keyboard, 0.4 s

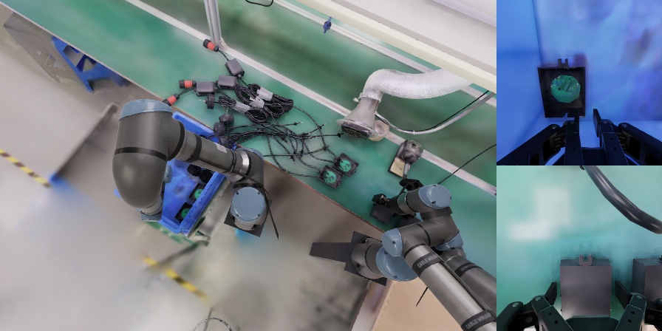R 572 1057 132, 0 100 -1, 84 0 -54, 87. L -483 1182 216, -8 99 -15, 86 0 -51, 24. Camera 1239, 0 96 30, 100 0 0

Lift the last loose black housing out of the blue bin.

L> d1 f24 w3 x1
